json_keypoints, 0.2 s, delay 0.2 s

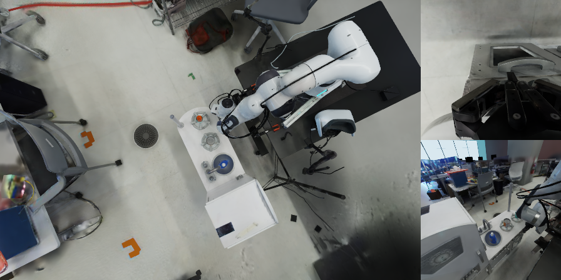R 500 -69 -48, 10 10 -99, -4 99 10, 0. Camera 683 155 1511, -3 -8 -100, -92 40 0
{"arm": {"points": [487.1, -80.7, 70.8, 500.1, -78.8, -48.9, 499.3, -58.9, -47.0]}}

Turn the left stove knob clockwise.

{"arm": {"points": [471.2, -75.4, 102.8, 471.0, -73.9, -17.6, 470.1, -54.0, -15.7]}}
